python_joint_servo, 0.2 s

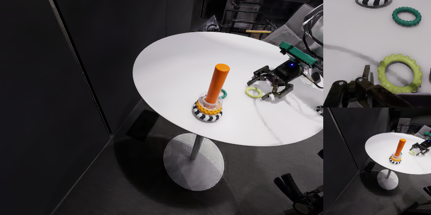R joints -21 46 0 -106 63 116 31, 579 -33 12, 15 80 -58, 98 -18 1, 88. Camera 294 519 431, 62 -29 -73, -42 -91 0
arm.servo_j([-0.368, 0.797, 0.000, -1.849, 1.106, 2.029, 0.549])
arm.gripper.move(0.088)

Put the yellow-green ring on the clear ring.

arm.servo_j([-0.366, 0.794, -0.001, -1.850, 1.105, 2.024, 0.552])
